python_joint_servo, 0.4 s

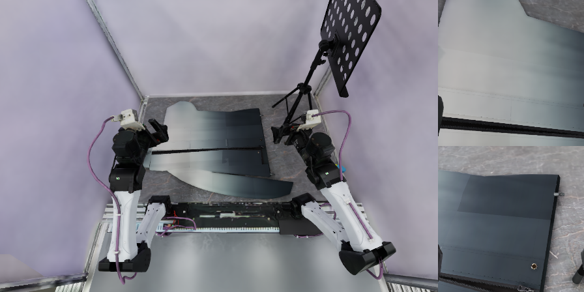R joints 19 38 44 -11 5 8, 273 -214 314, 96 26 -9, 25 -96 -14, 87. L joints 0 38 59 -34 -1 -16, 248 298 343, 97 1 -22, 7 -96 27, 87. Camera -174 23 944, 50 3 -87, 1 -100 -3
right.servo_j([0.335, 0.665, 0.771, -0.187, 0.083, 0.145])
right.gripper.move(0.087)
left.servo_j([-0.005, 0.656, 1.031, -0.592, -0.018, -0.279])
left.gripper.move(0.087)

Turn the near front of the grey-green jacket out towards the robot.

right.servo_j([0.330, 0.830, 0.836, -0.283, 0.070, 0.130])
left.servo_j([0.200, 0.783, 0.929, -0.541, 0.273, -0.068])
